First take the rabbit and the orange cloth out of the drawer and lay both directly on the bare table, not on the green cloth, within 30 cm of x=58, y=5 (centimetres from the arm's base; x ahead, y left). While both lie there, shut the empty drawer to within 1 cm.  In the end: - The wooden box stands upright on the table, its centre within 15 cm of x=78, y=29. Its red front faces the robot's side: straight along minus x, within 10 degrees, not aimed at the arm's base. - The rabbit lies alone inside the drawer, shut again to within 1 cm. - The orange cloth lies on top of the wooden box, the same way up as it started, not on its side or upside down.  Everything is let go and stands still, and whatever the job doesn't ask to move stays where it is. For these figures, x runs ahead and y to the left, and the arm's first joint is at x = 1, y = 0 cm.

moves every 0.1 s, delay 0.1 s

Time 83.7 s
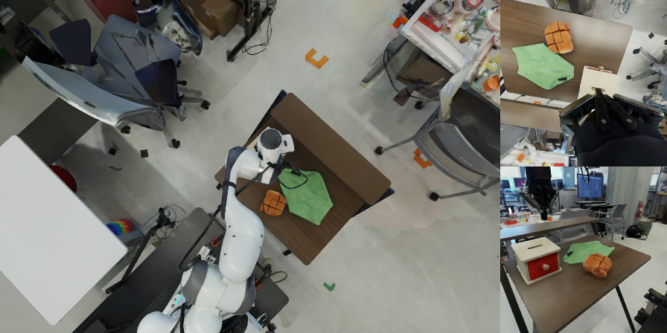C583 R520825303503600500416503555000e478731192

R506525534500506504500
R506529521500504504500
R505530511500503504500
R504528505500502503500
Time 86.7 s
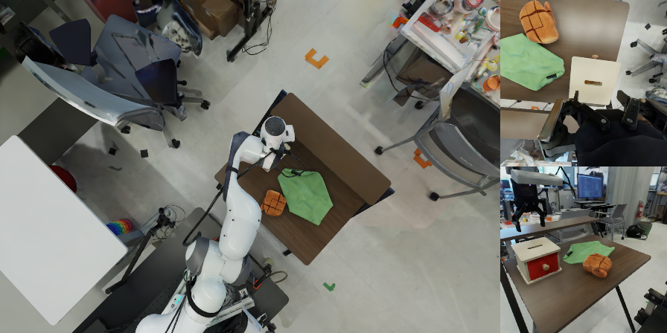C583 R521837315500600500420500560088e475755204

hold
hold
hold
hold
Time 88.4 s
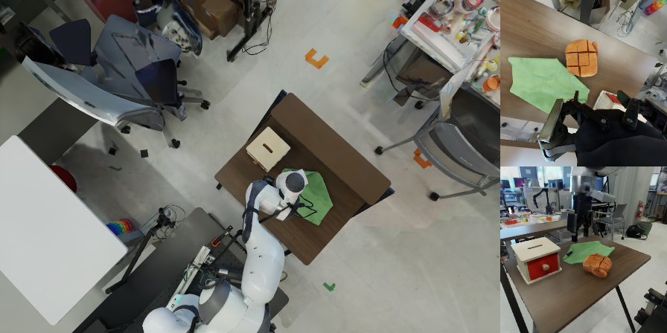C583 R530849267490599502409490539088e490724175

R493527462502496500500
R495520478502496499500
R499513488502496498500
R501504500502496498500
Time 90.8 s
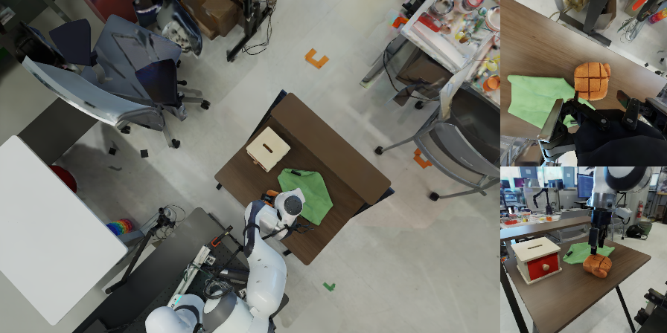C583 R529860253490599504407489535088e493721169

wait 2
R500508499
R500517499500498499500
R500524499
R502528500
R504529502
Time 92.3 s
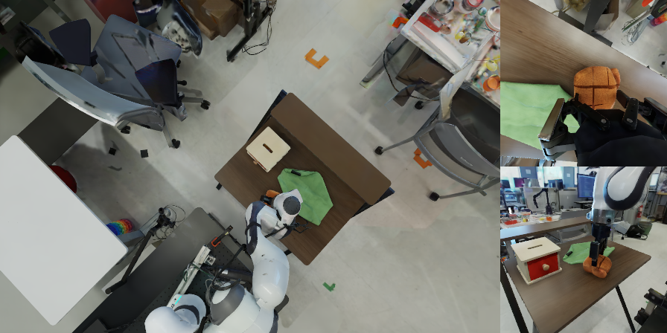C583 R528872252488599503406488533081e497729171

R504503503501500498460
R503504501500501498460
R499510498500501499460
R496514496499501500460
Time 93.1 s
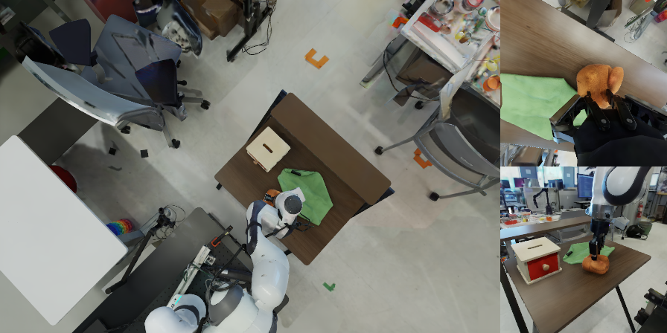C583 R531869254491599504406490533040e496728171

R493518495
R493518495
R493518495
R492518495
R492518495
R492518495
R492518495
R492518495
R492518495
R492518495
R492518495
R492519495
R494510496
R496502498
R497491498
R497481499
R496471499499500501466
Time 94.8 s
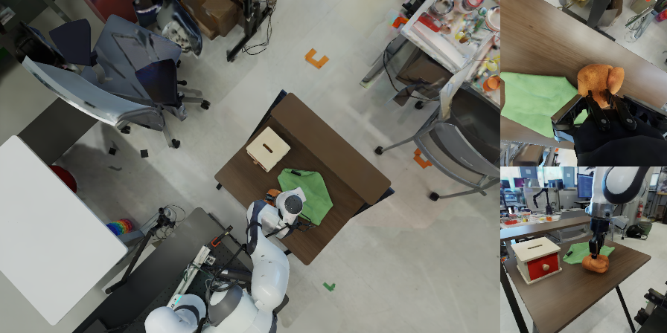C583 R532867254491600504406491533032e496727171

R494463498499500502470
R493463498499501502473
R494465496499501502476
R494475494500501502476
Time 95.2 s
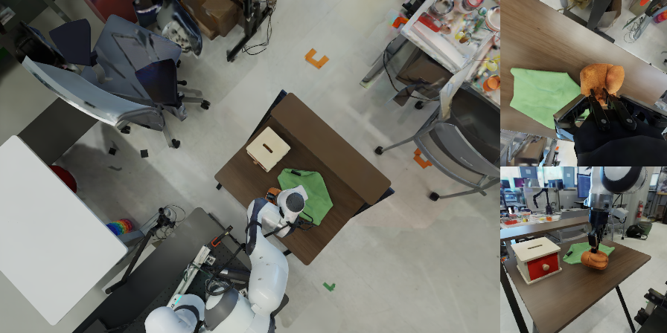C583 R533859255492600503406491533024e494723170

R493484493500501502476
R492491493
R490495493
R490495493
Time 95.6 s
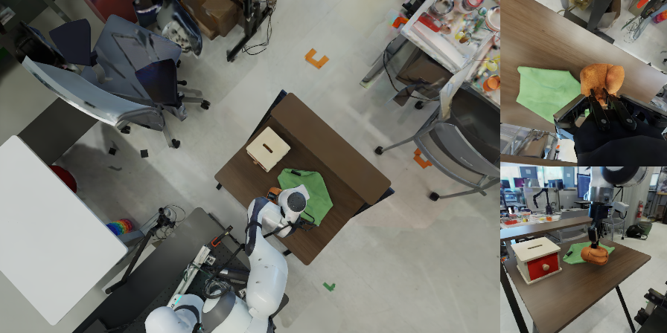C583 R534856255492600503406491533024e492721169

R491495494
R493494495
R496494496
R497495497
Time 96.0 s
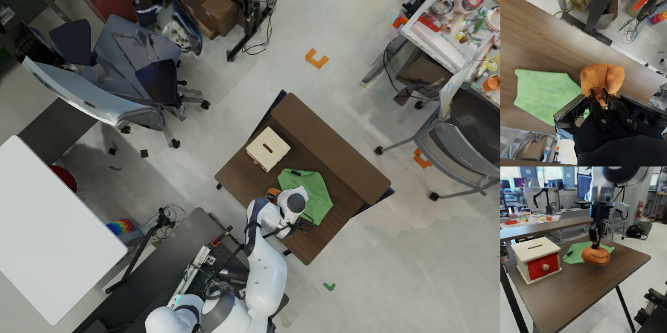C583 R532855254490599503406490533024e492720168

R499498498
hold
hold
R501502501
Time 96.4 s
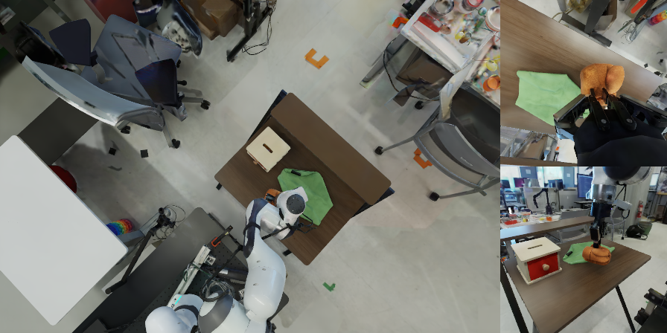C583 R531854253490599503406490534024e491719168

R501502502
R501502502
R501502502
R501502502
R501502502
R501502502
R501502502
R501502502
R501501502
R501501502
R502500502
R502500502
R502500502
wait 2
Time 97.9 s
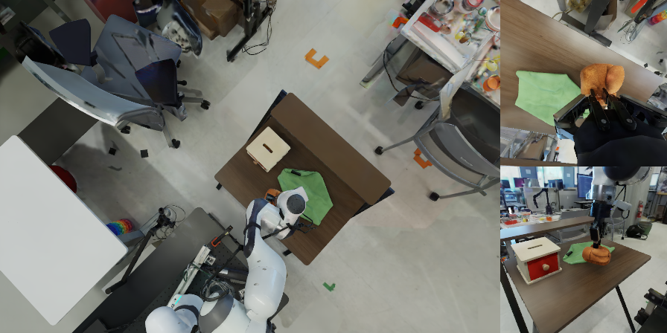C583 R531854254490599503406490534024e491719168

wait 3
R499487506
R498473512
R496455520
R495439524
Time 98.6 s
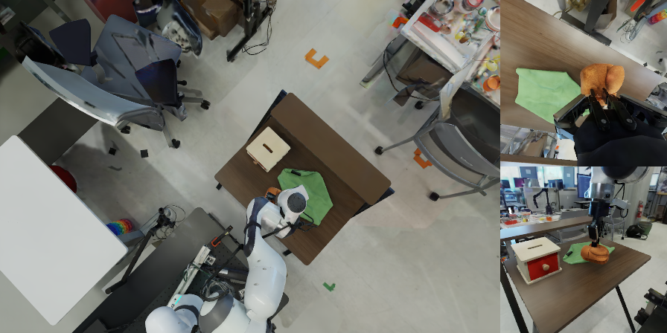C583 R532852256490599504406489533024e491719168

R494433531
R493433536
R492447548498505499490
R491462559498511499490
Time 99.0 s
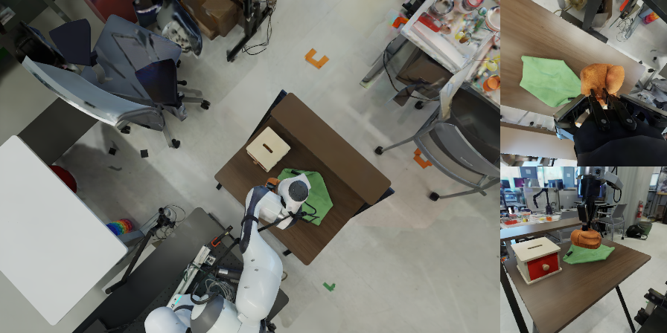C583 R530834267490599504406489532024e486716170

R491481568498515498490
R493496575498517498490
R496507578497517498490
R499512580497517498490
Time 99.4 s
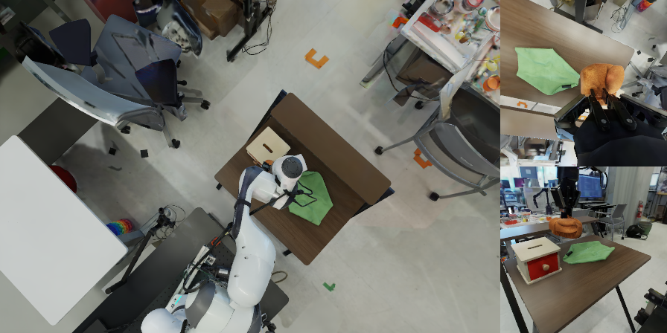C583 R525824286492600505410490542024e483720179

R504513576497516497490
R507512570498515496490
R511510550498512496490
R513513539499510496490
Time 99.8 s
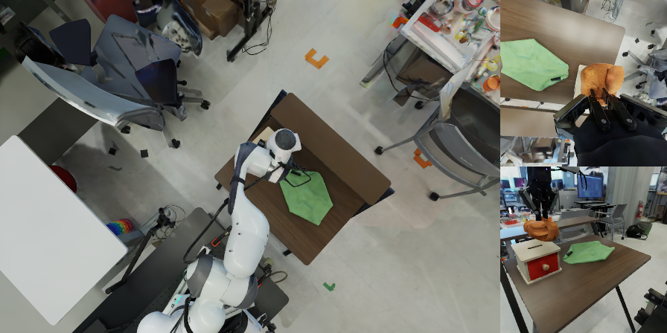C583 R521827306492600503415491553024e480737195

R515515531499509496490
R514521521499508496490
R512527516500506496490
R510529511500505496490
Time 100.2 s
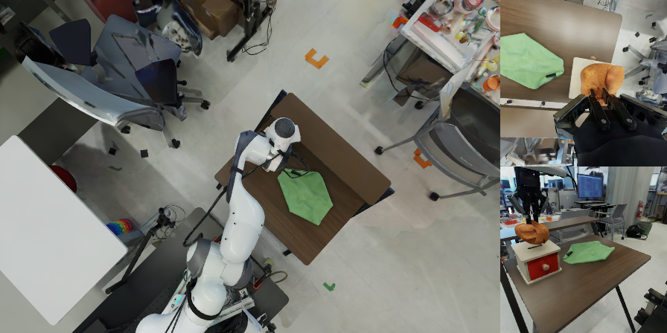C583 R522831314492600502418492557024e476755203

R510527506500504496490
R510516502500504497490
R509507501499503497490
R509507500499503497490
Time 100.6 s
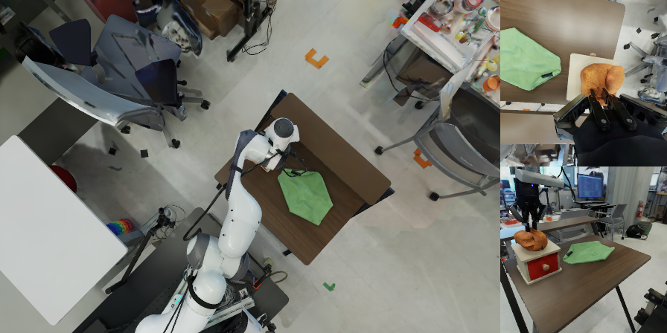C583 R522837316493600503419492558024e474766206

R509507500499502497490
R508507500499502497490
R508507500499502497490
R507507500499502498490
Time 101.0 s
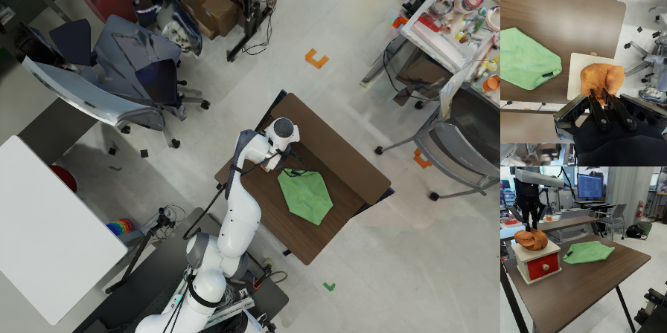C583 R523837316494600503419493559024e474767206

R504507500
R503507499
R503507499
R502507499
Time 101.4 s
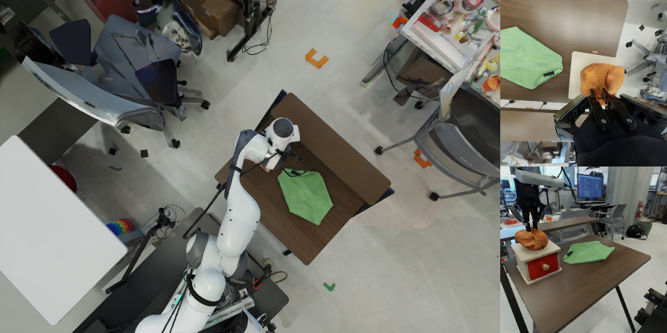C583 R524837316495600503420494559024e473768206

R502506499
R502504499499501500540
R502501499499501500540
R501501499499501500540
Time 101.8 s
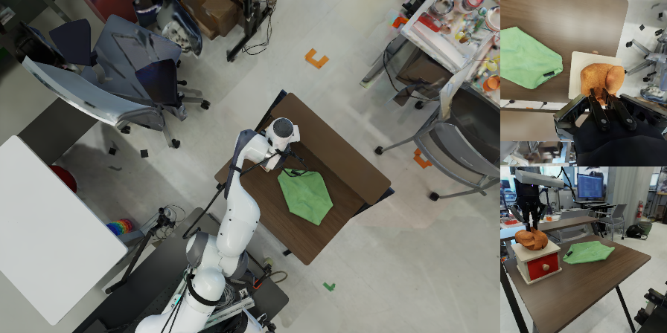C583 R524837316495600503420494559028e473768206

R500500500500501500540
R499498501500501500540
R498497501500501500539
R498497502501501500530
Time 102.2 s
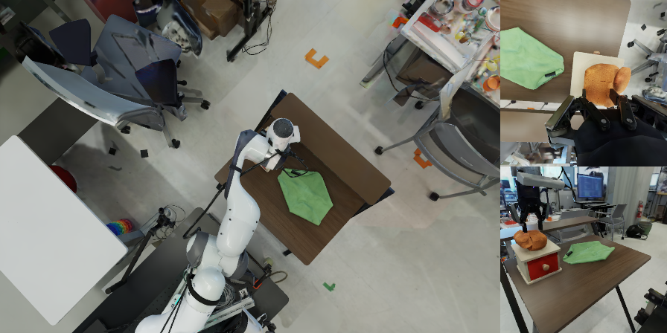C583 R525838316496600502420495559063e473769206

R499496502501501501521
R499497501501501501512
R500497501
R500498500
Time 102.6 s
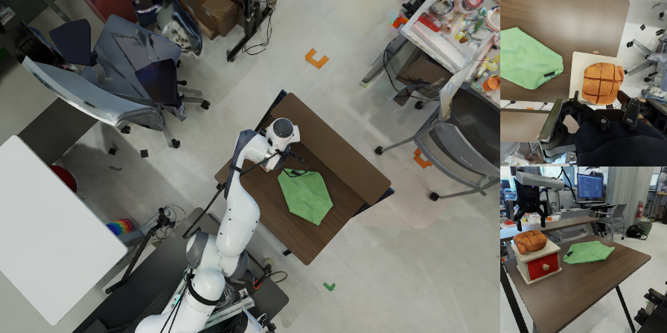C583 R524838316495600503420495560089e473769206

R501498500
R501498500
R500498499
hold
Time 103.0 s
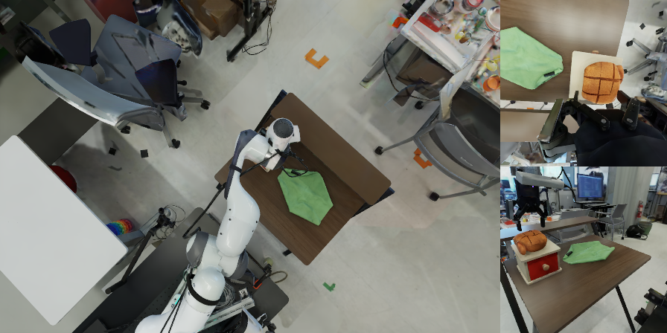C583 R524838316496600504420494560089e473769206

hold
R498500499
R498501499
hold
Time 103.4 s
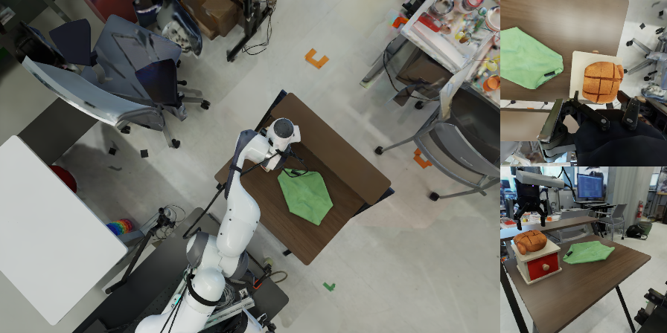C583 R525837316496600504420494560089e473768206

hold
hold
hold
hold
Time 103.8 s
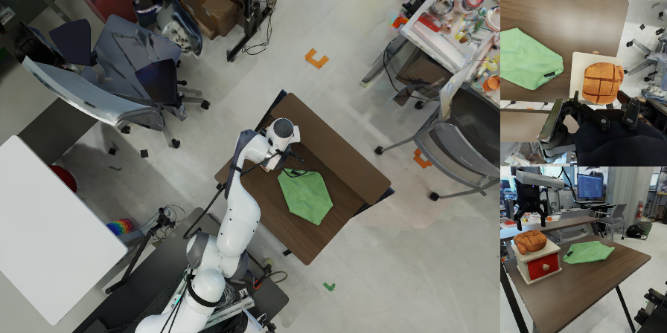C583 R524837316495600503420494560089e474767206

hold
hold
R499488500
R499477499
R499467492
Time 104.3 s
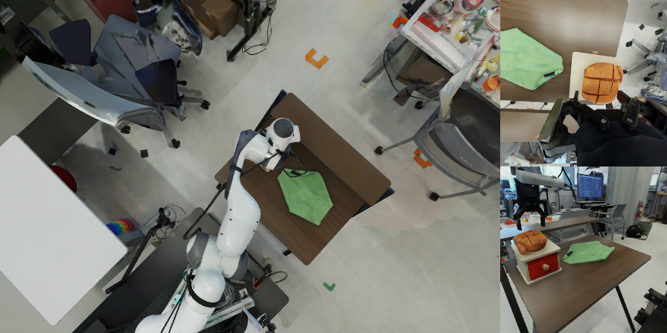C583 R524836316495600503420494560089e474765206

R497467485
R495459470
R493464450
R490477446496499501500
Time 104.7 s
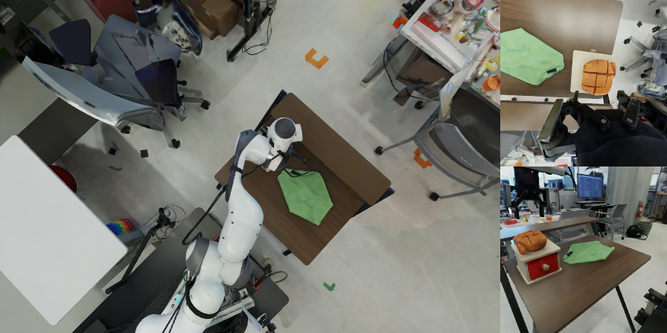C583 R526824317497600509421492561089e476751202

R479496422492498503500
R467523408488497504500
R464535402488496505500
R460543401487496506500
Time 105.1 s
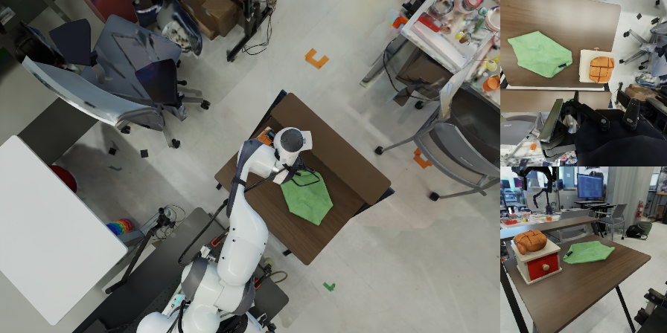C583 R532805307501599514422492562089e478728190

R459545406487495506500
R464540424490495505500
R476522448495496502500
R488502473499496500500
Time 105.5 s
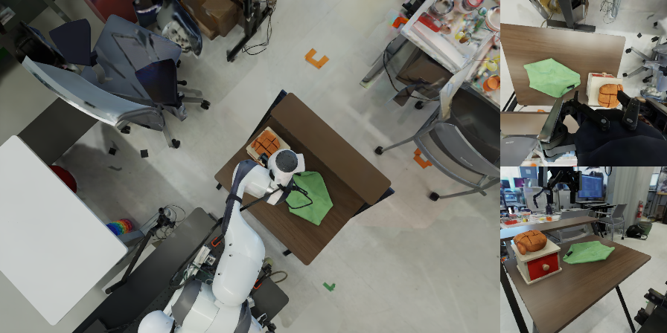C583 R523816284495600503422494563089e475713179

R496492489501497499500
R499490499502497499500
R501492504503497500500
R502494506503497500500
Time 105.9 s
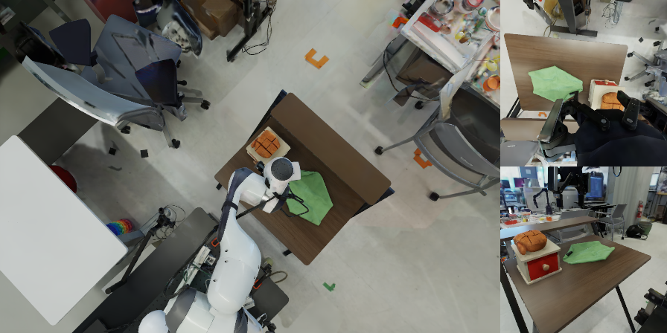C583 R521816277496600501422496562089e473709175

R503495507502497500500
R503496507502497500500
R502497506
R502497505
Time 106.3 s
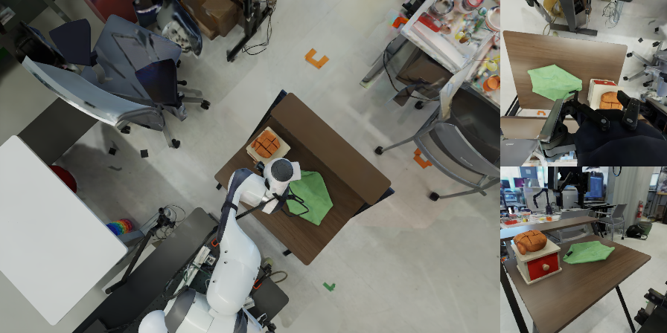C583 R521815278496600503421495561089e473708175

R502498504
R502499503
R501500502
hold
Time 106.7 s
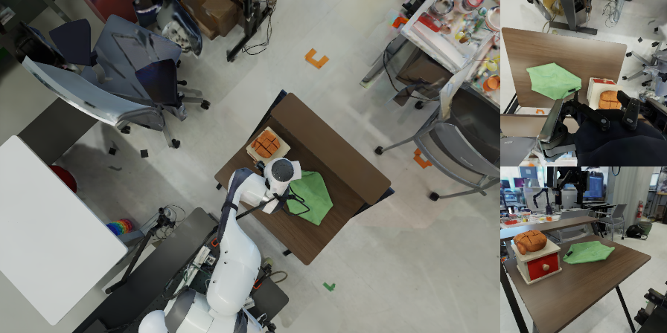C583 R521814279496600504420494560089e473708175

hold
R500502501
R500502501
R500502501
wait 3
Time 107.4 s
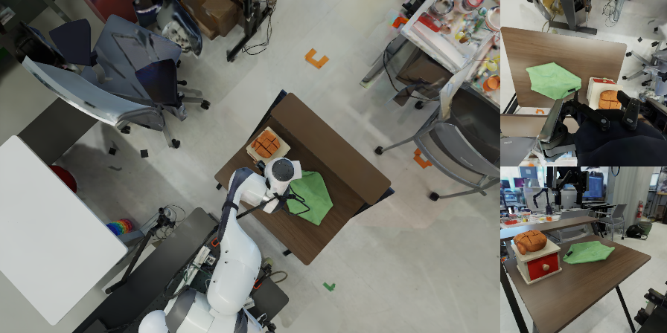C583 R521815279496600504420494560089e473709175

hold
hold
hold
hold
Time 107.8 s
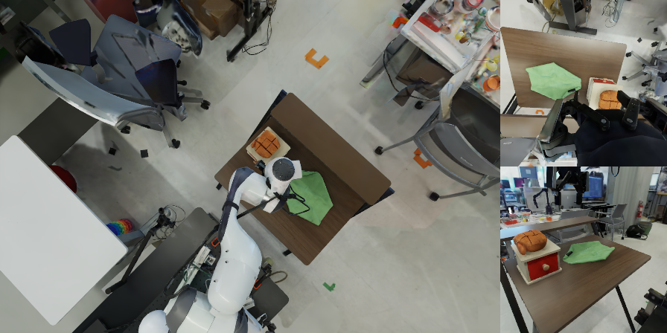C583 R521815279495600503420494560089e473709175

hold
hold
hold
hold
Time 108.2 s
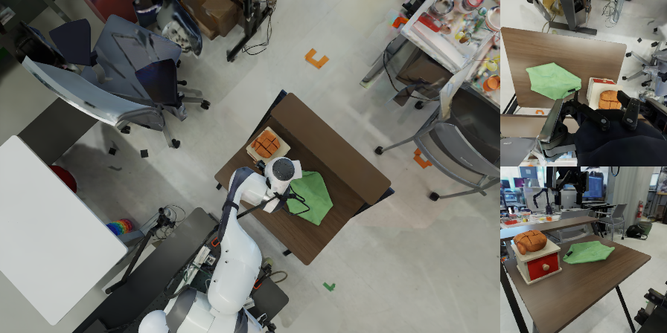C583 R521815279495600503420494560089e473709175

hold
hold
hold
hold
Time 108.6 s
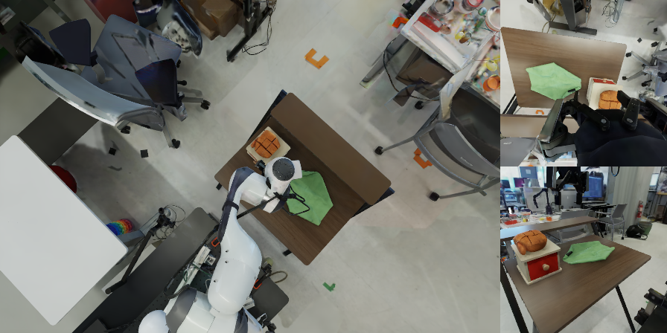C583 R521815279495600503420494560089e473709175

hold
hold
hold
hold
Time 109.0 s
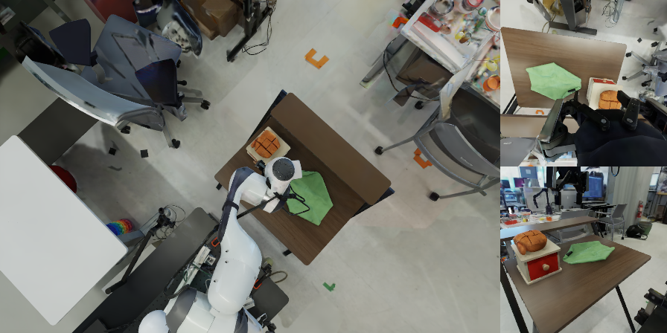C583 R521815279495600503420494560089e473709175

done
